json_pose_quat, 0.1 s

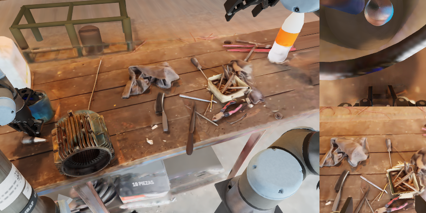R 376 -413 447, 52 0 -86, 0 -100 0, 88. L 491 339 13, 0 -1 -100, -35 -94 1, 25. Camera -127 -3 715, 64 -21 -74, -30 -95 0
{"right": {"position": [0.376, -0.413, 0.447], "rotation": [0.001, 0.963, 0.000, 0.269], "gripper": 0.088}, "left": {"position": [0.491, 0.339, 0.013], "rotation": [0.003, 0.984, -0.177, -0.001], "gripper": 0.025}}

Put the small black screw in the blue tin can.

{"left": {"position": [0.492, 0.339, 0.020], "rotation": [0.002, 0.984, -0.177, -0.001], "gripper": 0.000}}
